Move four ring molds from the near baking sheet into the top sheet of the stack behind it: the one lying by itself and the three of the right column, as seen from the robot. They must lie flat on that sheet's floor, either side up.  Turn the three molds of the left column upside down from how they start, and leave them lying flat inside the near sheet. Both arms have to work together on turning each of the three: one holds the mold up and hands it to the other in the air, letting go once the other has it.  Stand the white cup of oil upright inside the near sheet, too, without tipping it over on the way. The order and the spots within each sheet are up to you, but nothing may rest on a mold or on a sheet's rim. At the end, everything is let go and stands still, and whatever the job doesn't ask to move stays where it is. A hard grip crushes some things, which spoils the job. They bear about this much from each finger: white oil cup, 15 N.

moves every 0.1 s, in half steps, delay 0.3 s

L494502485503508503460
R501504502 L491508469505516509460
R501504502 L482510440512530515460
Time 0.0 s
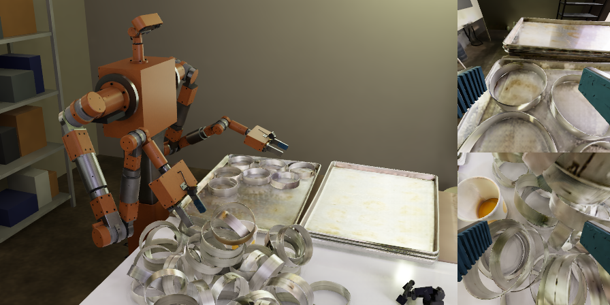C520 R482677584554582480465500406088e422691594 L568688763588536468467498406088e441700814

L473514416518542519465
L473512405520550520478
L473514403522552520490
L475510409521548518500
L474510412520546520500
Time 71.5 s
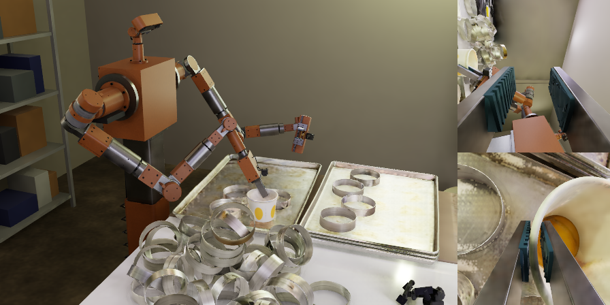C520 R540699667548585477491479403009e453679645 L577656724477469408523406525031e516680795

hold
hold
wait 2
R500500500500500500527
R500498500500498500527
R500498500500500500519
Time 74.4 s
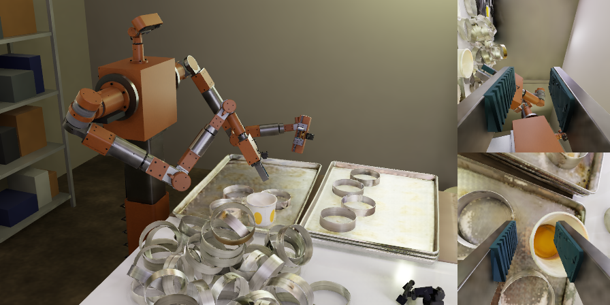C520 R541682670548585478491479403036e461671647 L577656724477469408523406525031e516680795

done
